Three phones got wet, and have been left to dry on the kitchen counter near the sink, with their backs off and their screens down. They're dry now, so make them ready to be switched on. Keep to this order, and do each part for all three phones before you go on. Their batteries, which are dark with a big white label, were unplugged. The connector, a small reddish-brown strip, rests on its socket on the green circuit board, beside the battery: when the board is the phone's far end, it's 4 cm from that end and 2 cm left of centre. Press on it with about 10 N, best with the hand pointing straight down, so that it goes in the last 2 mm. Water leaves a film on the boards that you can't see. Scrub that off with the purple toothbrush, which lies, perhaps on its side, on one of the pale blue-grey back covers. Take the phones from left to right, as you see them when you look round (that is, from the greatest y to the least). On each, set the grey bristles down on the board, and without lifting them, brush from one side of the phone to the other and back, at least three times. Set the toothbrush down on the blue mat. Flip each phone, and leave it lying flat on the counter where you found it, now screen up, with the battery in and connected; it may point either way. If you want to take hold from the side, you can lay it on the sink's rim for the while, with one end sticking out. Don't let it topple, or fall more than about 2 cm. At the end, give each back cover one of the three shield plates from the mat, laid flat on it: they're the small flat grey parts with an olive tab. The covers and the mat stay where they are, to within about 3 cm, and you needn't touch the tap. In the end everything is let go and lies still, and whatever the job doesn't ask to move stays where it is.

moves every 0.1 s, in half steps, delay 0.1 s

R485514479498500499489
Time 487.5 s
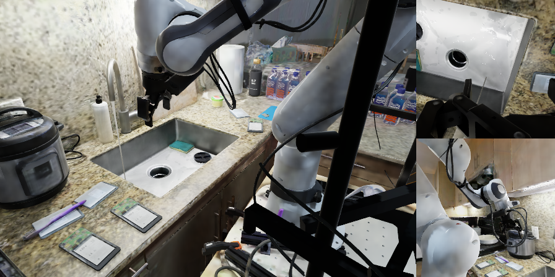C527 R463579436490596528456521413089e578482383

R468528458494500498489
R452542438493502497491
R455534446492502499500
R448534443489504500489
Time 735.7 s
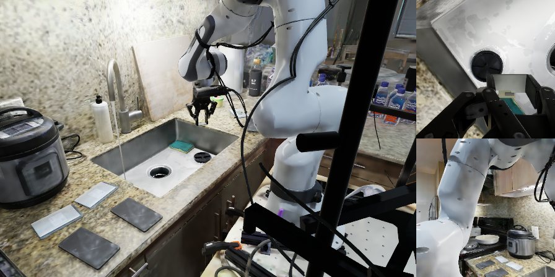C527 R488625524499600498409499459041e537491442

R338508375503470499490e438500456
R343508353503468499490e439500450
R325510313503462499490e431500436
R369508349503472499490e448498448
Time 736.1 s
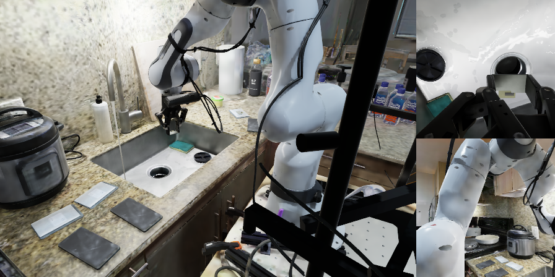C527 R459626503500600499418499442041e527491436

R373506329503470499490e450498440
R386506319503468499490e454498435
R386506293503464499490e454498424
R391508271503464499490e455498416
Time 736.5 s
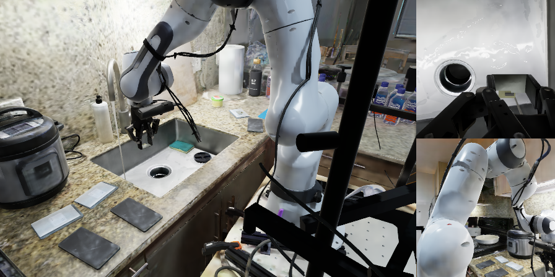C527 R437627476500600498431499427041e518491428

R407508269503466499490e462498416
R431506288504468500490e473498421
R455506320504474502490e481498431
R472504356504478502490e489498443
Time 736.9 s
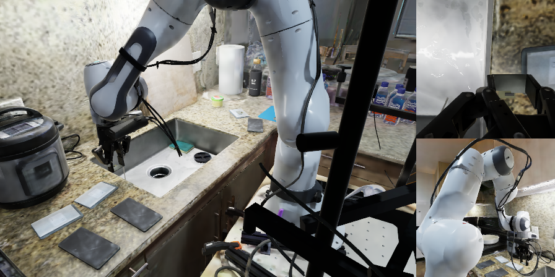C527 R421628440500600499447499415041e512492416

R487504392502484501490e495496456
R498504432502492501490e498496469
R505504467e502496481
R508502491
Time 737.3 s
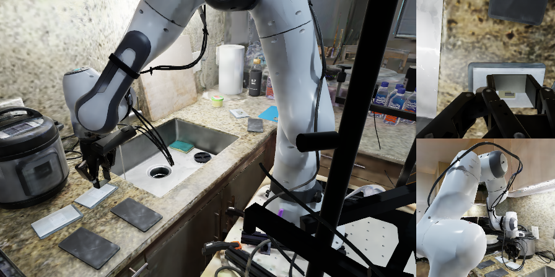C527 R417628423500600499456499410041e510492410

R511502500
R511502500
R510502496
R509502493
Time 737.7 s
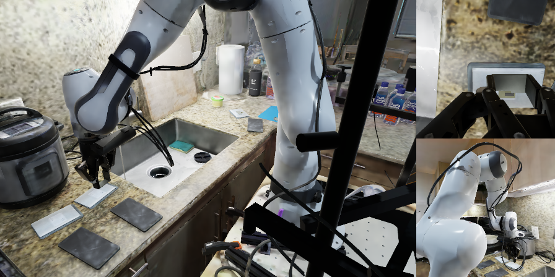C527 R417629423500600499456499410041e510492410

R509502493
R508498492
R506496496
R503494499
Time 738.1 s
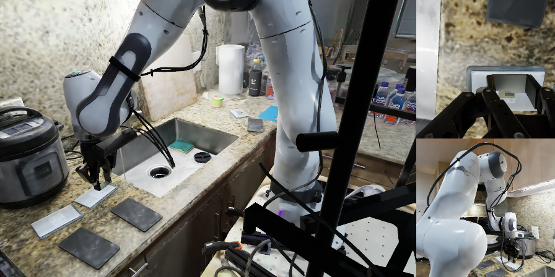C527 R418630422500600500456500410041e510492409

R504492502
R504492502
R502494501
R503496499
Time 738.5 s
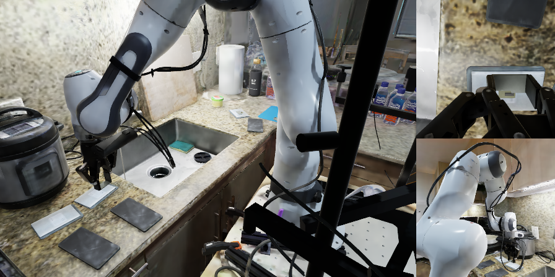C527 R418629423500600500455500411041e510492409

hold
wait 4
R477512508
R460520513
R446526519
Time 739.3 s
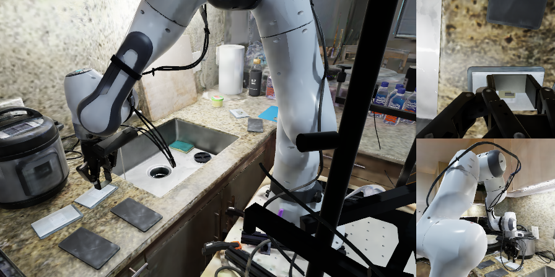C527 R418629423500600500455500411041e510491409

R445530518
R451540518
R461544516
R469540513
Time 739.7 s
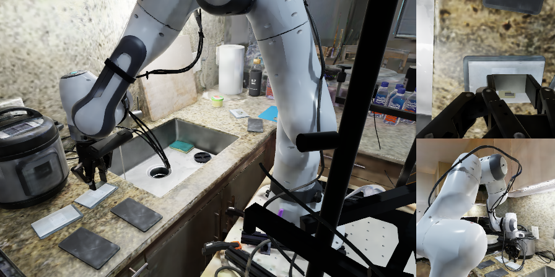C527 R413631424499600500455500411041e507494409

R474536511
R478532510
R481528509
R481528509
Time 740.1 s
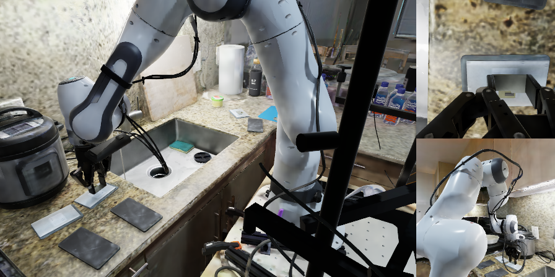C527 R412634424500600500455500411041e504496410

R481526509
R483528510
R483528510
R483528510
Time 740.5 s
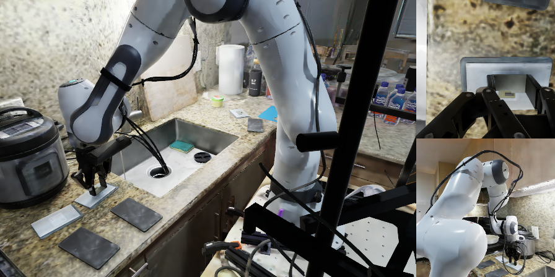C527 R413636424500600500455500411041e503497410

R483524510
R483520510
R483518510
R481516509
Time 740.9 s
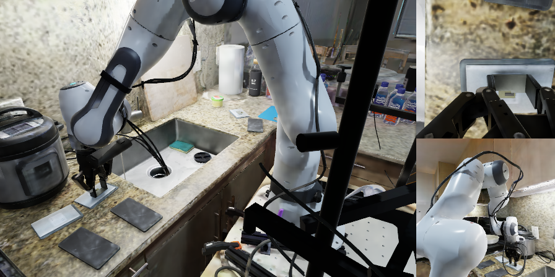C527 R413638424500600500455500411041e502498410

R483514508
R487510505
R492506503
hold
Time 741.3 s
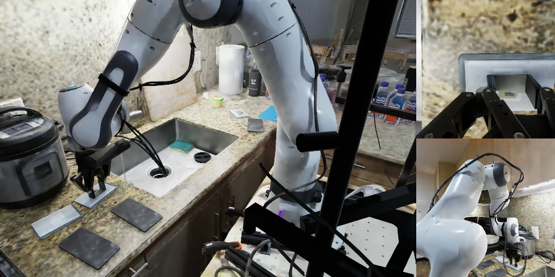C527 R411639425500600500455500411041e501499411

hold
R503498497
R503498497
R503498497
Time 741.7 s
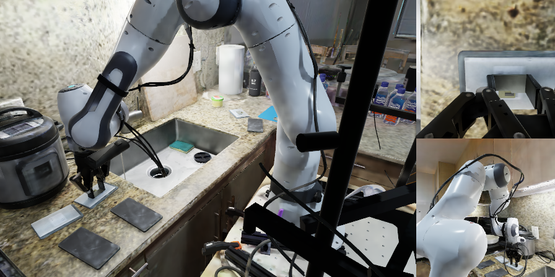C527 R410640425500600500455500411041e500500411

R503498497
R503498497
R505498498
R505498498
R505498498
R505498498
R505498498
R505498498
R504498500
R504498500
R504498500
R504498500
R504498500
R504498500501500498515
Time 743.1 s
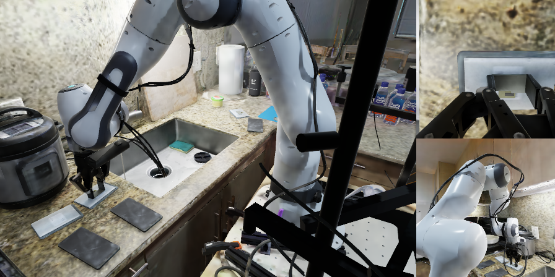C527 R410640425500600500455500410041e500500411

R504498502501500498515
R502498501501500498515
R499498502500500500508
hold
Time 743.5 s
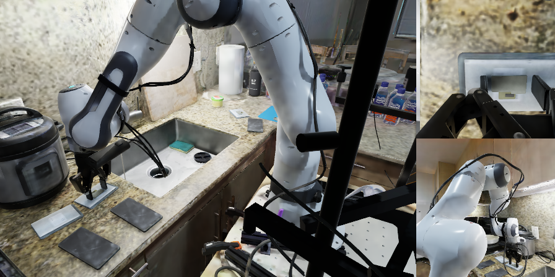C527 R411640425500600500455500410056e500500411

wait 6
R518470508
R536440513
R562436522
R584440527
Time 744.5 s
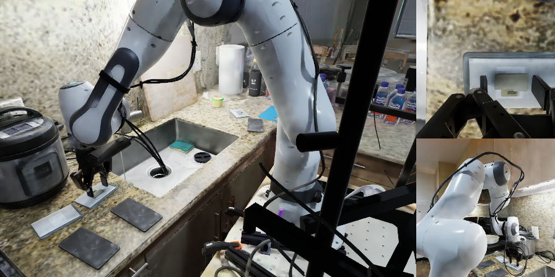C527 R412636426500600500455500411057e503498411

R595458527
R580474521
R586460523
R592438528
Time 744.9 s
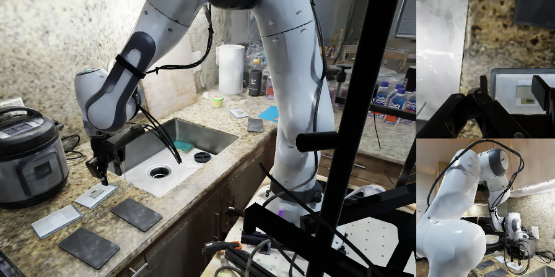C527 R424630431502600500455500411057e513490411

R571444522
R549456512
R526476500
R510492496
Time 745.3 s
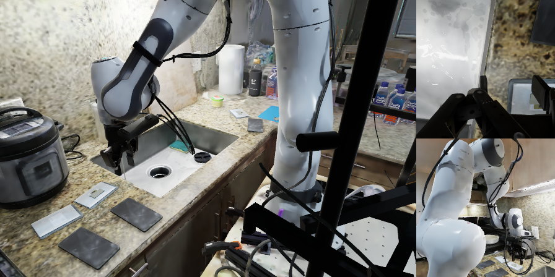C527 R433623434501600500455500411057e522485410

R502502496
R494504498
R491504501
R488502502
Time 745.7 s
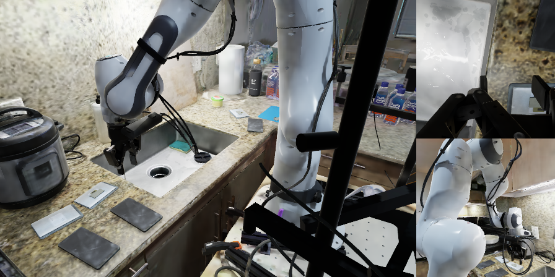C527 R435622434501600499455500410057e524484410

R488502502
R488502502
R490502502
R491504501
R493504501
R493504501
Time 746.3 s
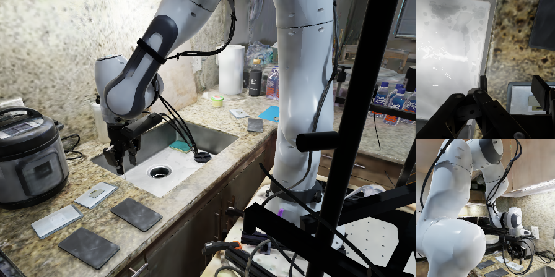C527 R435622433500600500456500410057e524484410

R495504502
R497504501
hold
hold
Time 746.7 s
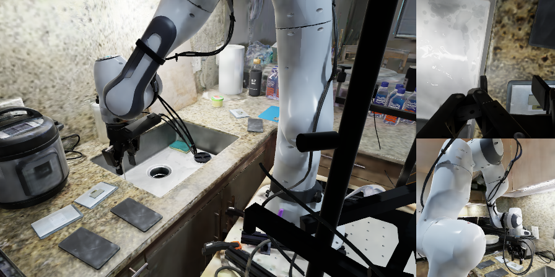C527 R434622434500600500456500410057e524484410

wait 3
R499498513e498500504
R500498550500504500500e495504513
R504500608500508500500e487510531
R516504678498512499500e479518554
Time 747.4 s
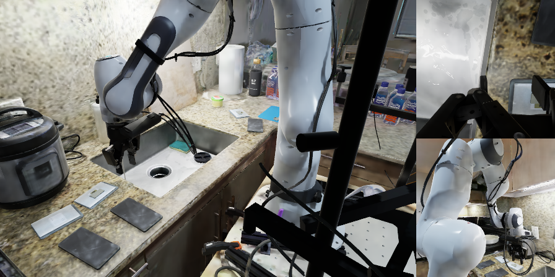C527 R434622436500600500455500411057e523485411

R538508749496516498500e475528579
R538510698497512497500e479524565
R563512731495514496500e481530581
R597514758495516496500e489538597
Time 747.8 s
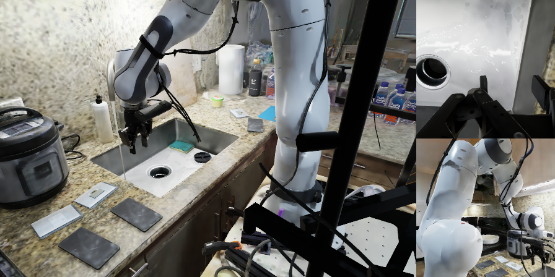C527 R438622468498600500448499415057e521487420

R581510699495512496500e492530579
R630512746495514496500e505538600
R684514773493516497500e520548617
R648512708493512497500e517538592
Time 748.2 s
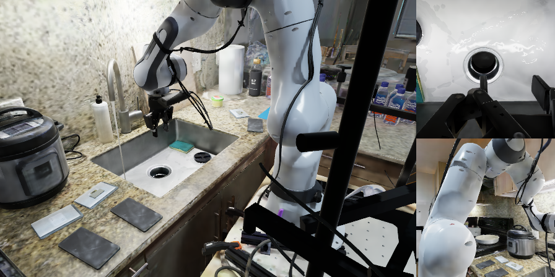C527 R454624504499600501441500419057e522491432

R708514736494516499500e536548609
R639512648494510499500e524536576
R703514673496512500500e545544589
R771514686496514500500e568552601
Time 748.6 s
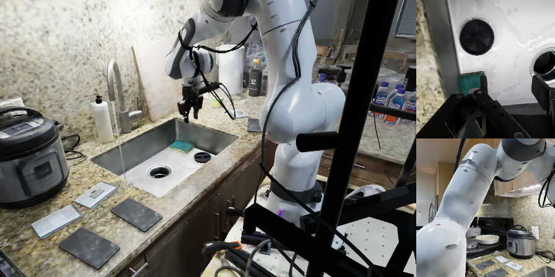C527 R484625537499600500434500425057e527497445

R723512645496510500500e559544581
R780514645496512500500e582552589
R680512587496506500500e557538561
R722512586496508500500e573546564
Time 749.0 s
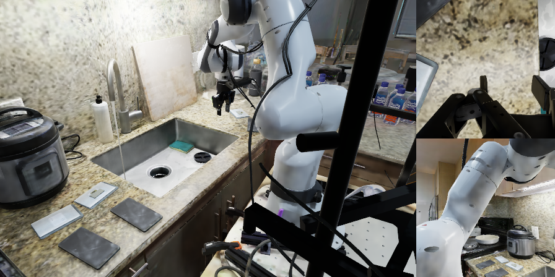C527 R523626561500600501429501429057e536502457

R761514576496508500500e588550563
R707510555495508502500e570542549
R729512543495508502500e584544549
R714512528497506503500e581542539
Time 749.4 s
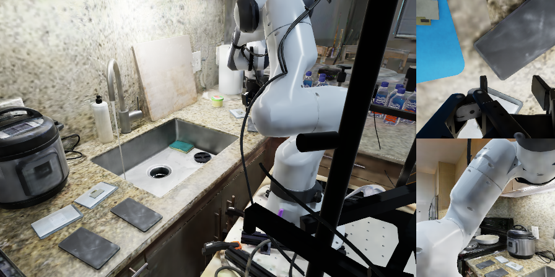C527 R558627571501600501426502433057e547507464

R693510517497504503500e575540532
R647508508e559532525
R581506504e539522516
R527504503
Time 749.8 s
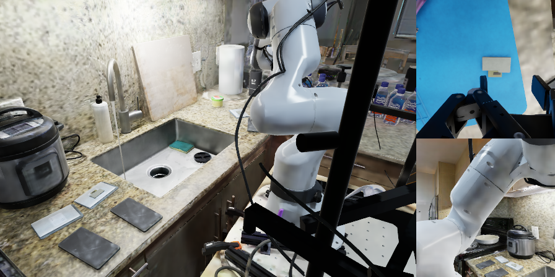C527 R587629573501600502424502435057e556512468

R497502503
R489502500
R493502497
R498502495
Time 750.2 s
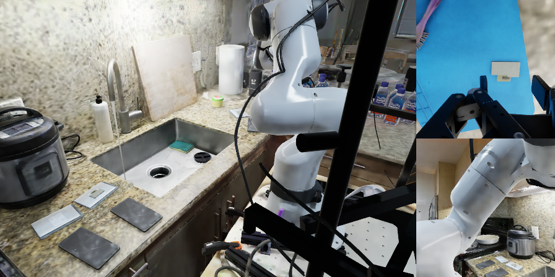C527 R589629574501600501425502434057e557513469

hold
hold
hold
hold
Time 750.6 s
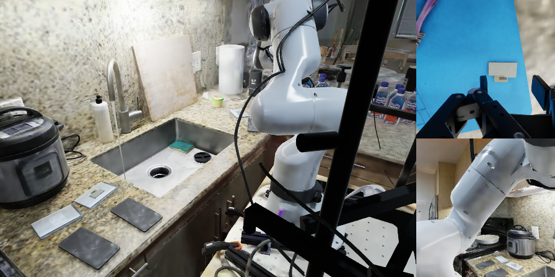C527 R588629574500600500425500434057e558513469

hold
hold
hold
hold
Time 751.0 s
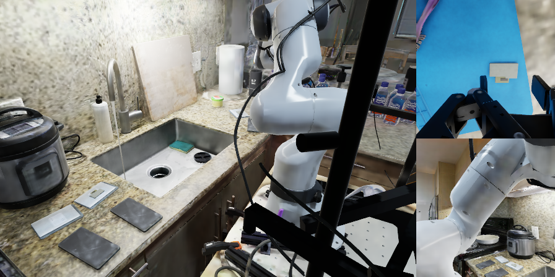C527 R589629574499600500424499435057e559513469

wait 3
R502514501
R502530501
R502530501
R503536503501502498500
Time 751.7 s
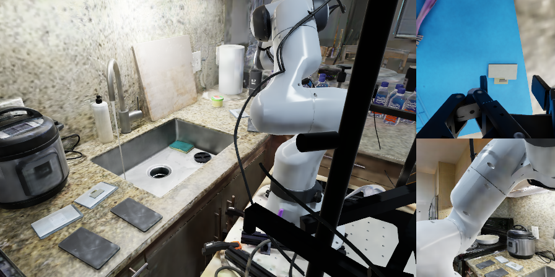C527 R589631573499600499424499434057e558514470

R505534509
R506530511
R504526510
R504522510
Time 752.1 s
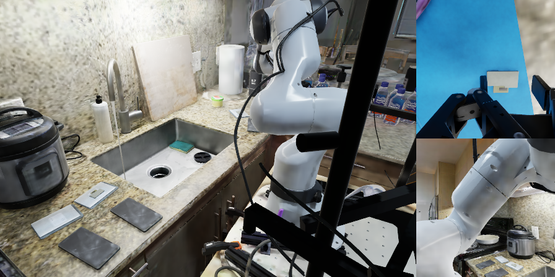C527 R589635573500600497424498435057e558516471

R502518510
R502516510
R502514510
R503514508
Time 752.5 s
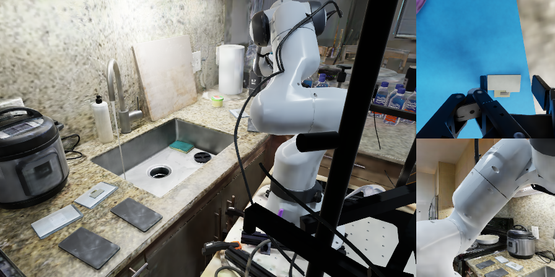C527 R589638572500600497424498435057e558518472

R503514508
R503514508
R503512508
R503508508
